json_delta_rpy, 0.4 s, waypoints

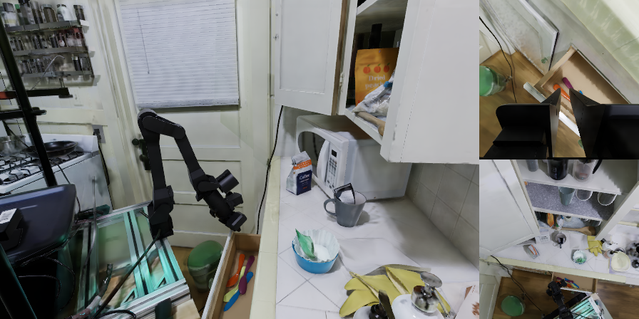R 255 -49 -46, 45 -17 -87, 4 -98 21, 14. Camera -73 -691 510, 45 82 -36, 87 -50 -4

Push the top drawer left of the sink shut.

{"arm": {"position": {"x": -12.9, "y": 13.2, "z": -0.3}, "rotation": {"roll": 1.1, "pitch": 2.0, "yaw": -3.8}, "grip": 0.21}}
